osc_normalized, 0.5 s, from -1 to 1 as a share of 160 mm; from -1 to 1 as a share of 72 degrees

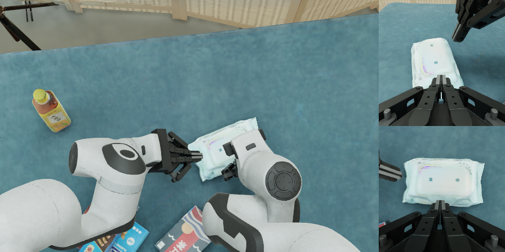R 483 -181 113, 32 11 -94, 31 -95 0, 1. L 516 -74 88, 4 -81 -58, -100 -5 0, 2. Camera 241 -27 1341, 27 -3 -96, -12 -99 0

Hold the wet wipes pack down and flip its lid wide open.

[-0.004, -0.009, -0.085, 0.001, -0.006, -0.025, 0.99, 0.040, -0.046, -0.136, 0.000, 0.005, -0.038, 1.00]
